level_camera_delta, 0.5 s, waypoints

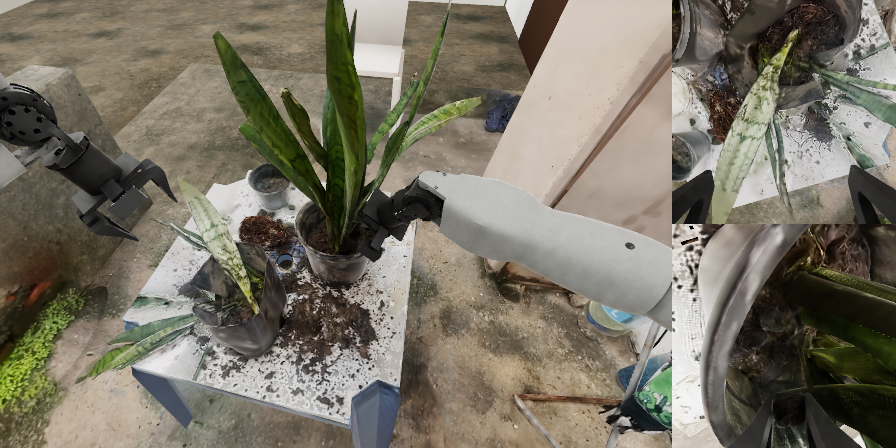R 69 575 485, -40 83 38, -79 -53 32, 18. L -309 412 369, 32 94 7, -62 27 -74, 84. Base. Camera 743, 0 76 65, 100 0 0

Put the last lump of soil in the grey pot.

R495509503500500501509 L500500500500500500501 B500500500
